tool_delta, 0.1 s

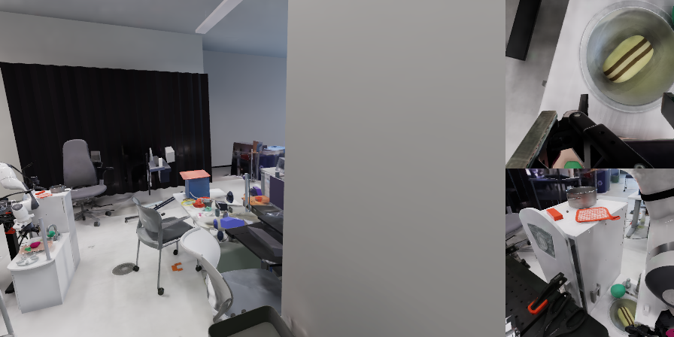R -1930 1080 2110, -9 93 34, 77 -15 62, 71. Camera 790, 0 22 98, 100 0 0

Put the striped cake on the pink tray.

R503503509495499528499
